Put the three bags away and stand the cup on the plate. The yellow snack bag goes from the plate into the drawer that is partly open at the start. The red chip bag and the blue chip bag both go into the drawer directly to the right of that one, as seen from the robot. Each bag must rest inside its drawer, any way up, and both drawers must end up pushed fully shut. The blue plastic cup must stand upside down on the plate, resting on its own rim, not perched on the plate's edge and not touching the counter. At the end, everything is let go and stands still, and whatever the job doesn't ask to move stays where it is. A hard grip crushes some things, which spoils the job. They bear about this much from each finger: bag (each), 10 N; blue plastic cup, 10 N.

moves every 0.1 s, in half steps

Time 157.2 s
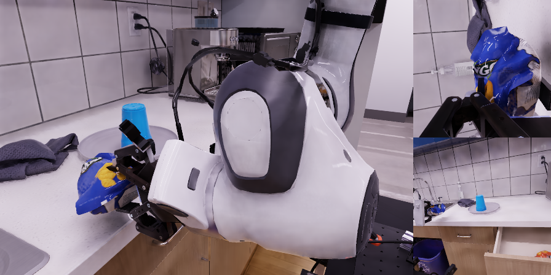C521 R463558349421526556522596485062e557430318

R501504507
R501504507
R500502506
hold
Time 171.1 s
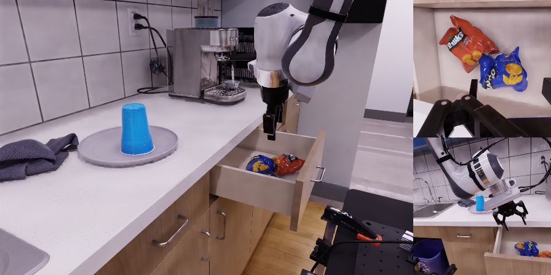C521 R550574451517593534460538416077e575432360

hold
hold
hold
hold
hold
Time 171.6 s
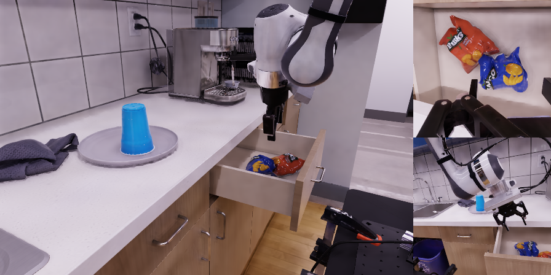C521 R550574451517593534461538416077e575432360

R506500492498514510460
R514500483494528517460
R522500473493540524460
R527498465492544527460
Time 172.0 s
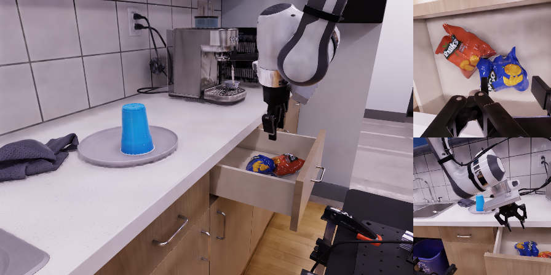C521 R551575450515595529446532422051e576432360

R530494460491544528467
R532488455492544530475
R530484454492544530484
R530482454494546528493
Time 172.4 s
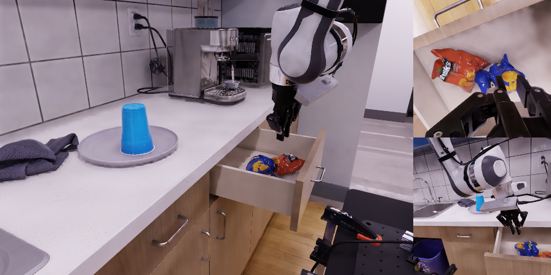C521 R555576447508597521425520437021e579431360

R530482454494546528500
R530482454494544528500
R530484454494544528500
R532484455495544527500
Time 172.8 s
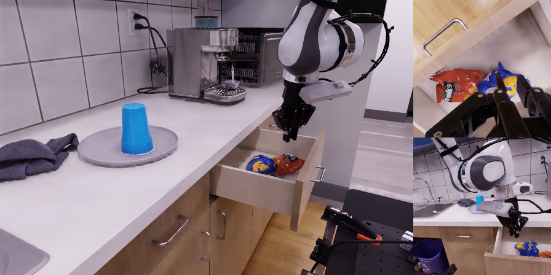C521 R558576443500599516412507454021e582429358

R532484455495546527500
R532484455495546527500
R533484457495544527500
R535482458495544524500
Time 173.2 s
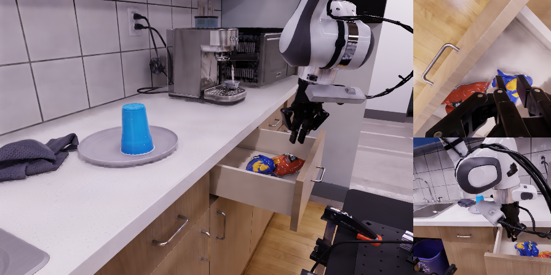C521 R562576438489599513403492478021e585428355

R536484460495544524500
R536484457495546524500
R535486455494544525500
R536488454493544524500
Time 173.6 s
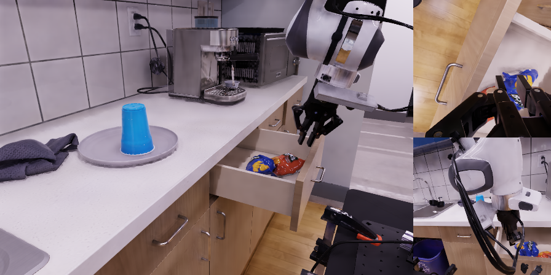C521 R567576434478597514403477506021e588427353

R536492454491544525500
R535496453492544527500
R539516451494538528500
R546536450495532527500
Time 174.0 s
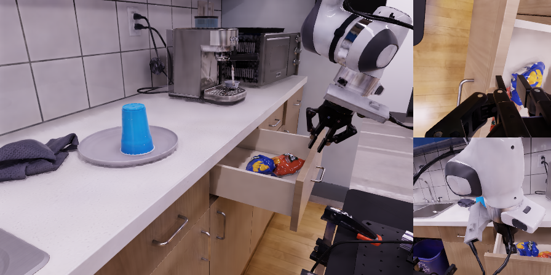C521 R571577429471594516409467526021e589426352

R537532461498520518500
R529552472498510513500
R517562483498504507500
R509568489
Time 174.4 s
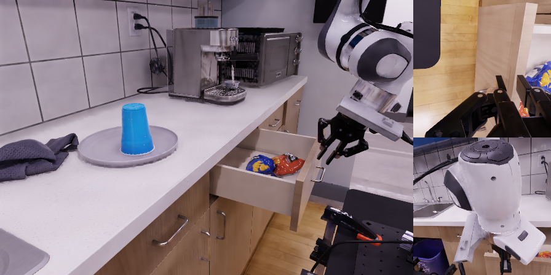C521 R576584424465592519415460535021e591428357

R509558497
R508554503
R508546506
R507540507
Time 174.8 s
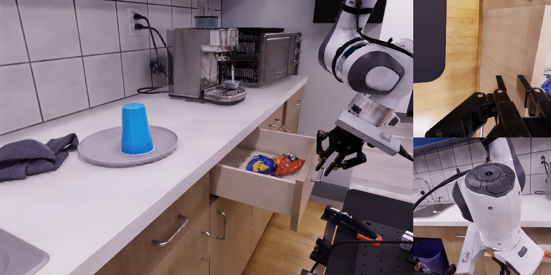C521 R576591423464592518415460535021e591432364

R508534506
R510530504
R510526504
R511524503
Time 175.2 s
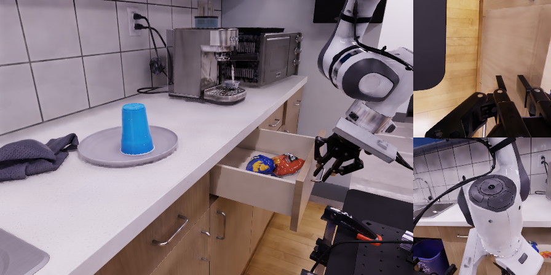C521 R575596424463591518416459535021e591435369

R513524504
R514522503
R514516503
R516510502
